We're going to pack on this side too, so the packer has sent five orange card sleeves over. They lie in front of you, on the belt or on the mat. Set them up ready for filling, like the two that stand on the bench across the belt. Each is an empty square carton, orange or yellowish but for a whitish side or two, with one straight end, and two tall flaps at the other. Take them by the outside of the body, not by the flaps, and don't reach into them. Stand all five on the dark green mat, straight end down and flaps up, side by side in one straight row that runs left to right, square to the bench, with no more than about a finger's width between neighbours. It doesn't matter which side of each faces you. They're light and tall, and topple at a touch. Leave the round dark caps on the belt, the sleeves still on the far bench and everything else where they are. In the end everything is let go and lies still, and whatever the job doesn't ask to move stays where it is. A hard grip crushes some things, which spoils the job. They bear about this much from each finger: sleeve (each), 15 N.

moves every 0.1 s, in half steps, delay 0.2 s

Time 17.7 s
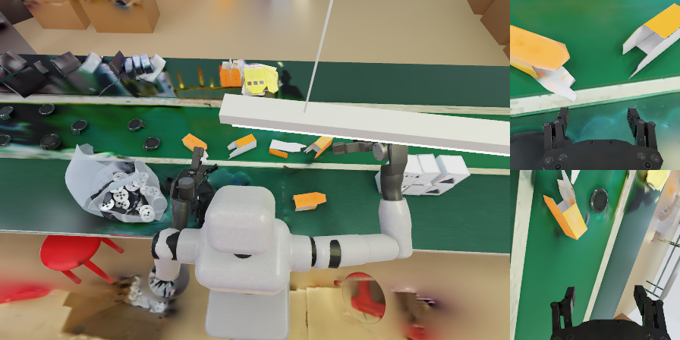C560 R604711411490568573473428564072e618709296 L443765411517558580598500479073e416756286

hold
hold
R504508506e498502502
R509530517496500502500e493512515
R509564535490500505500e485522535
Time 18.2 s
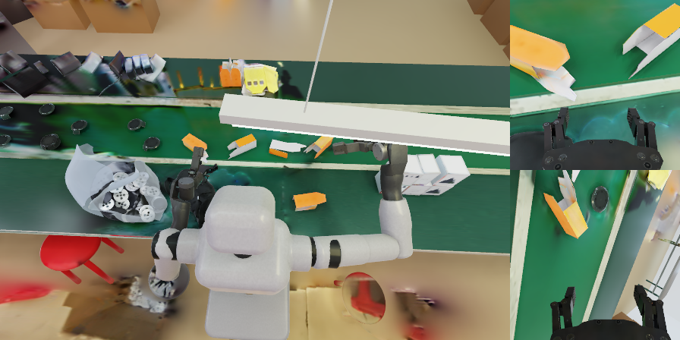C560 R605711411491568573473428564072e617709298 L443765411517558580598500479073e416756286

R504594552484500505500e478530554
R493620563478498502500e467530571
R475638570474494496500e458528583
R457646569471488490500e449520594
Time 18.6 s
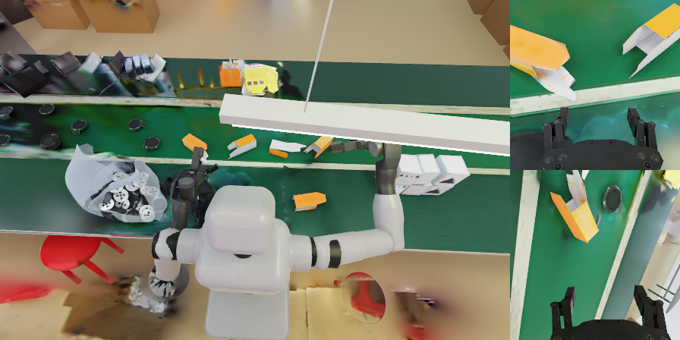C560 R606729420490575565474435571072e613713307 L443765411517558580598500479073e416756286

R443642566469484482500e441508599
R438626561468480472500e434494603
R444602552469476464500e429482600
R457572545473476458500e427472592
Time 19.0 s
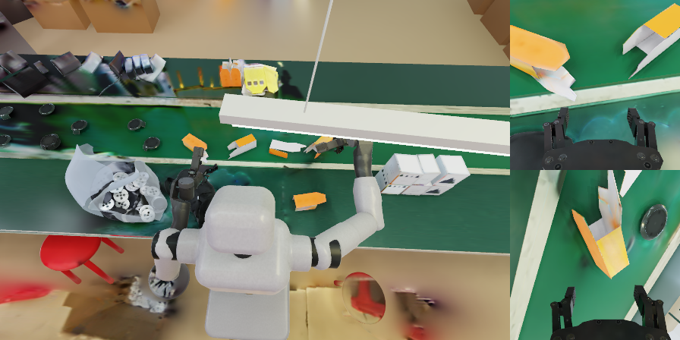C560 R596758434496589546458457580072e602715326 L443765411517558580598500479073e416756286

R475542540478478453500e428464580
R491512537483480455500e435460565
R504492530487484461500e444462550
R510482523492490469500e459470535
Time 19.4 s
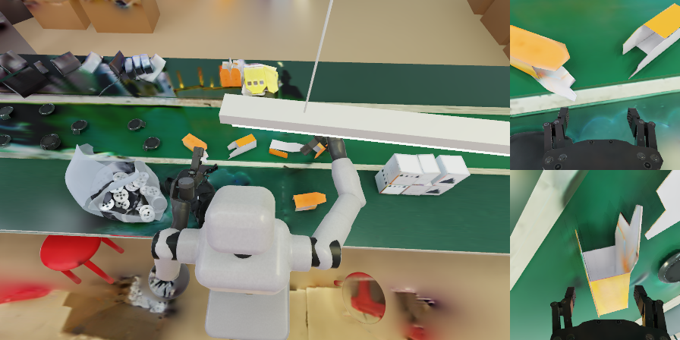C560 R591769442519593531436488576072e588710342 L443765411517558580598500479073e416756286

R509486513497494480500e475480520
R502492506499498492500e490492507
hold
hold
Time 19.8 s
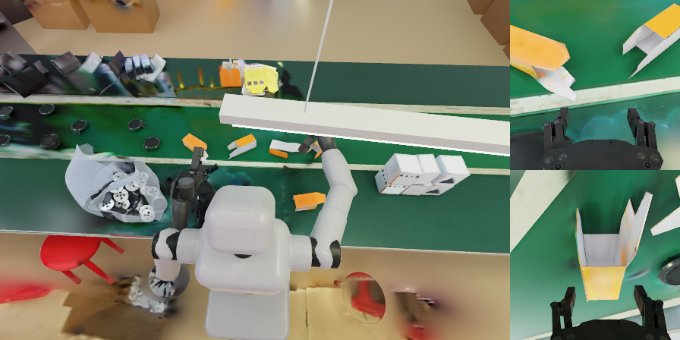C560 R592766445532590530431501572072e581706348 L443765411517558580598500479073e416756286

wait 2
R500518504498500500500e488500505
R505556510e471500514
R513580509496498500500e459502517
R520564502e463502515
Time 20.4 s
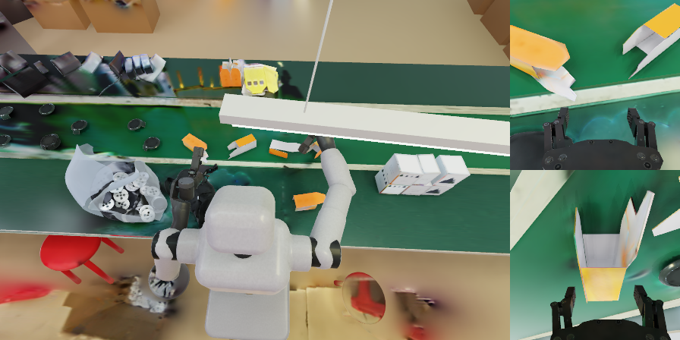C560 R592773447531590529430500572072e578706349 L443765411517558580598500479073e416756286

R514528497e482500507
R504504500
hold
hold
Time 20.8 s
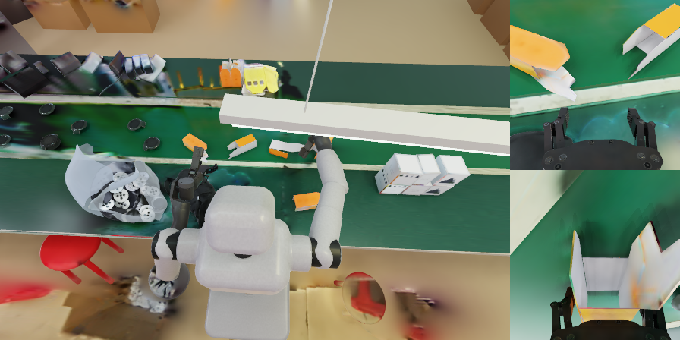C560 R595779447532591528431502572072e574706351 L443765411517558580598500479073e416756286

hold
hold
R498502500500500500495
R500502500500500500495
R500500500500500500491
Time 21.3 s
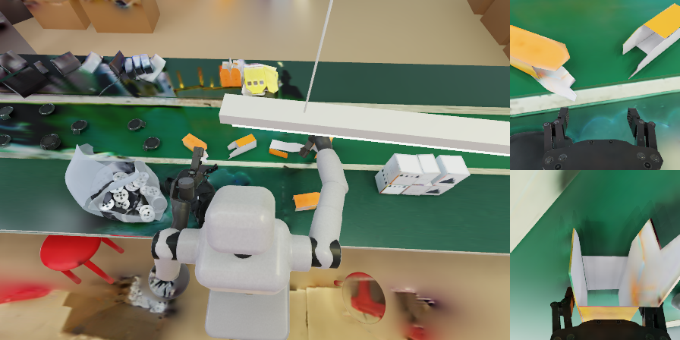C560 R595779447532591528431502572071e574706351 L443765411517558580598500479073e416756286

R500500498500500500491
R500500498500500500491
R504502498500502500491
R502502498500502500491
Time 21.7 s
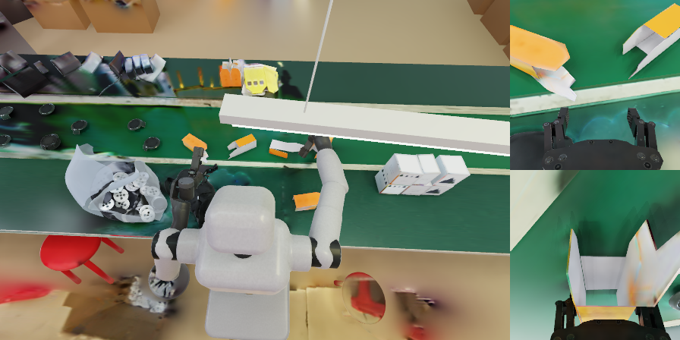C560 R594779447532591528430502572058e574706351 L443765411517558580598500479073e416756286

R500502500500500500491
R498500500500500500491
R500500500500500500491
R500500500500500500491
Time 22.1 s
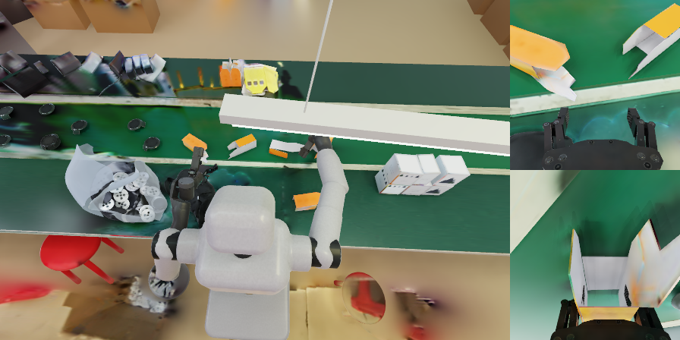C560 R595779447532591528431502572047e574706351 L443765411517558580598500479073e416756286

R500500500500500500491
R500500500500500500495
R500500500500500500495
R498488500500500506495
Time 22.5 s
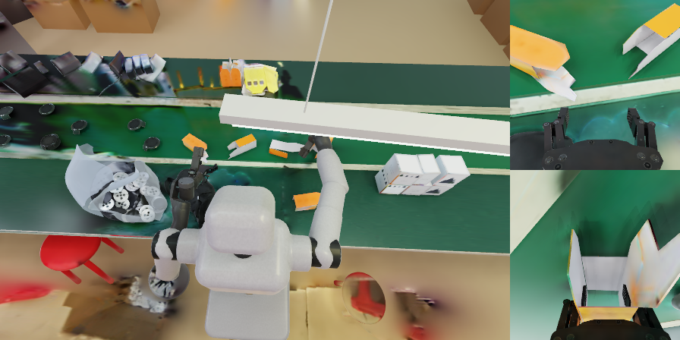C560 R595779447532591528431502572045e575705351 L443765411517558580598500479073e416756286

R498476500501500512506
R504470502503502512500
R502472500504502522500
R498474496505502534500
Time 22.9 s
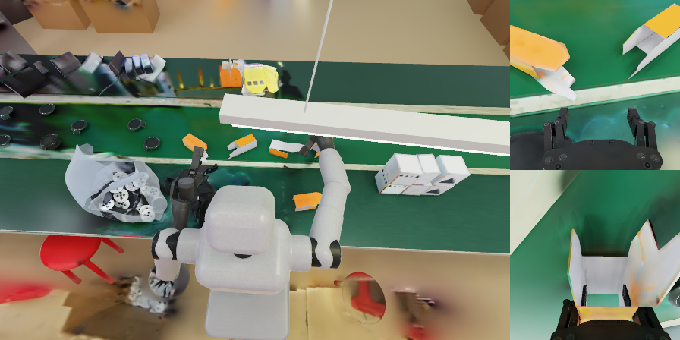C560 R594776447526592528431497573045e578705350 L443765411517558580598500479073e416756286

R502470496507504538500
R500470494507504540500
R499472490505504538500
R501474486505504536500
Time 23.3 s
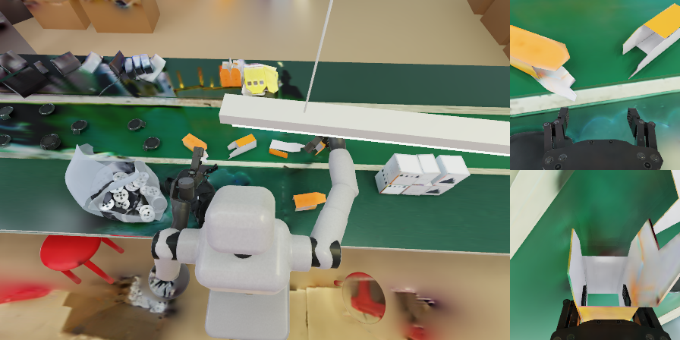C560 R593771446501595531436477573045e584703347 L443765411517558580598500479073e416756286

R503484490504504522500
R503486488501504520500
R493482484502502530500
R503484486504502524500
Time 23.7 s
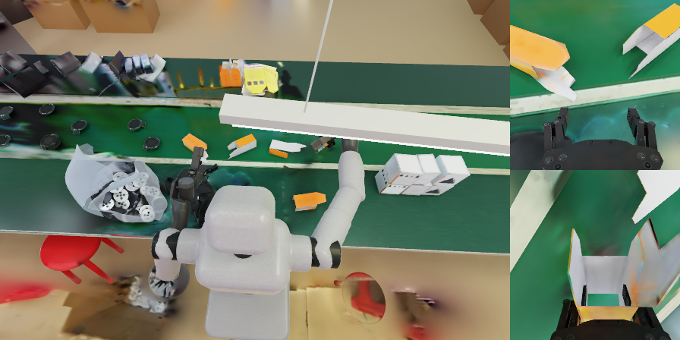C560 R591767443482592534444462573045e589703343 L443765411517558580598500479073e416756286

R505486482502504522500
R497482480502502526500
R501482482504502524500e528496478
R499484480504504522500e530498476
